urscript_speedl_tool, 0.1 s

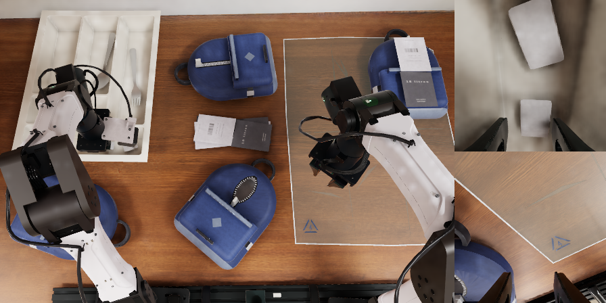R 193 769 206, -13 98 -17, 78 -1 -63, 31. L -318 871 325, -1 100 2, -1 2 -100, 32. Camera 896, -2 95 32, 100 2 0

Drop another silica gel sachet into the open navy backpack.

speedl(in_tool([0.000, 0.000, 0.000, 0.00, 0.00, 0.00]), a=5) # right
rq_move(168) # right
speedl(in_tool([0.000, 0.000, 0.000, 0.00, 0.00, 0.00]), a=5) # left
rq_move(167) # left
